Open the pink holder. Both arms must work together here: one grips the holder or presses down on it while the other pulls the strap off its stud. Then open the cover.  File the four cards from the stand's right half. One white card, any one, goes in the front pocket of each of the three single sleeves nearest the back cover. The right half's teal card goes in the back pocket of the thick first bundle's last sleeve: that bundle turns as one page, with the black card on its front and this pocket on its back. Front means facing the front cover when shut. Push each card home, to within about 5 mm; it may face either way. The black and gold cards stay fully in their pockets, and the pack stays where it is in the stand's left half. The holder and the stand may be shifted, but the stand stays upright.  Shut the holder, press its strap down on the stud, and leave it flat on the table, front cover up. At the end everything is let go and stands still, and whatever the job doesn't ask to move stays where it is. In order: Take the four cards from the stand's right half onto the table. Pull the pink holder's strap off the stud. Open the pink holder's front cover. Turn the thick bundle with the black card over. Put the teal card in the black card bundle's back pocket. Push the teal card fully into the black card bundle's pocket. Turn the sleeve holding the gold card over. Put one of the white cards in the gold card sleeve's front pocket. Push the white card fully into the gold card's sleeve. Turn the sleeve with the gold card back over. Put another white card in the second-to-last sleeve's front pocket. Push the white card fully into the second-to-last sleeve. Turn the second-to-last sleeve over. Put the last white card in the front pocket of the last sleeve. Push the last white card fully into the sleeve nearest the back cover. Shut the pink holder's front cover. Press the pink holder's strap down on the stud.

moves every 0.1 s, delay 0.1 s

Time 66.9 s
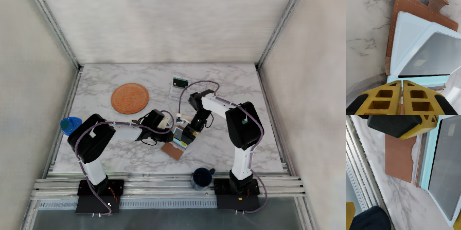C560 R515725342458577452537563568092 L501739352564576510574443464000

R497501504 L497506502
R498501504 L497506502
R499500502 L497506502
L497506502
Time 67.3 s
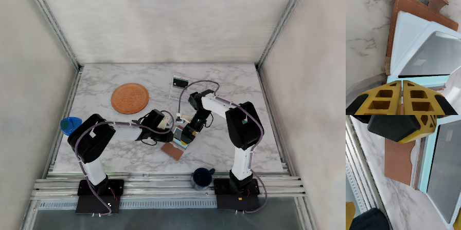C560 R515725342457577453537563569092 L501739352564576510574443464000

L497506502
L497506502
L489494502
L481483502
L462472514
L444461525
R496499495 L441444526
